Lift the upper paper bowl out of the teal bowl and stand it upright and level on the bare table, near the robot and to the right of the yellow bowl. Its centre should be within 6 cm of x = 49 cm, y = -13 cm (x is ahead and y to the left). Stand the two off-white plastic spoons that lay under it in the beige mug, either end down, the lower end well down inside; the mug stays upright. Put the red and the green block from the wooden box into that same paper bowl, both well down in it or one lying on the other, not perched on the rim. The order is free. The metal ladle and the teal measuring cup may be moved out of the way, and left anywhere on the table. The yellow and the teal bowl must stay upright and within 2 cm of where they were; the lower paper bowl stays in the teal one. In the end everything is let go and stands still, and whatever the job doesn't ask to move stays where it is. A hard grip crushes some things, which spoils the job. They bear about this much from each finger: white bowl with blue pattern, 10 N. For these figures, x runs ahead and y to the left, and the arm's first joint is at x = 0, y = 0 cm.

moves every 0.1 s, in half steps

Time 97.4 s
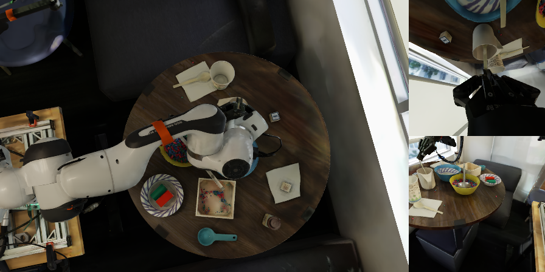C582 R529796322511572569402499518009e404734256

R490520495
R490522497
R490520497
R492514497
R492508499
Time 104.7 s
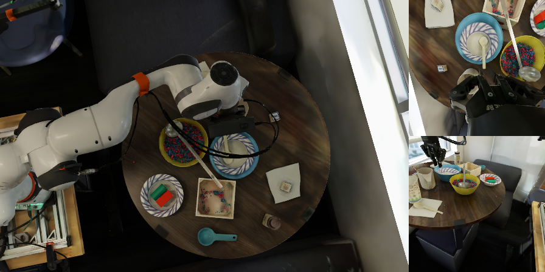C582 R517805305505598483401503485028e401734276

R499538492500500502500
R502538494
R506542494
R510540495
R510538495
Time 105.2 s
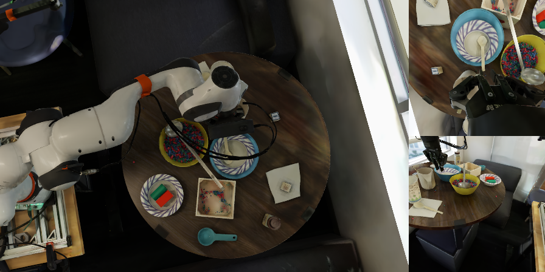C582 R516812303503598482401500486028e401734276

R510534495
R510528495
R510522495
R510520495
R510522495
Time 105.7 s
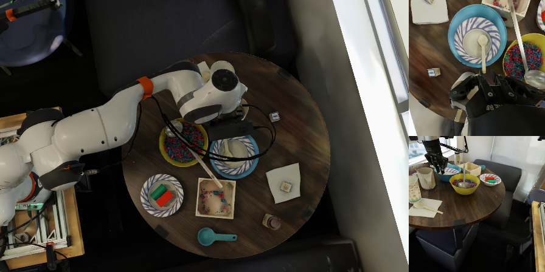C582 R516816303503598482401500485028e401735276

R510524495
R510520497
R510516497
R510510499
R510506499
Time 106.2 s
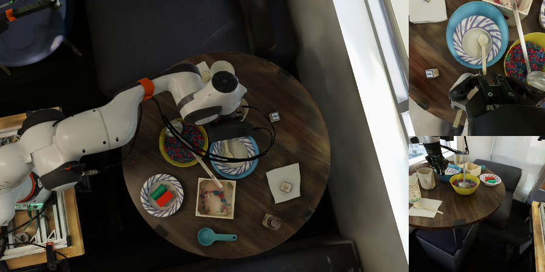C582 R516818302503598482401500485028e402735276

R510506499
R510506499
R508506499
R504504500
hold
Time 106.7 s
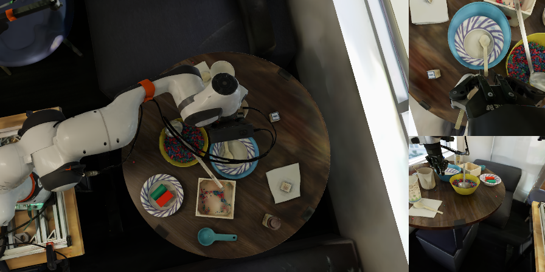C582 R518819302505598482401502486028e402735276

R498500504
R498500506
R498498504
hold
hold
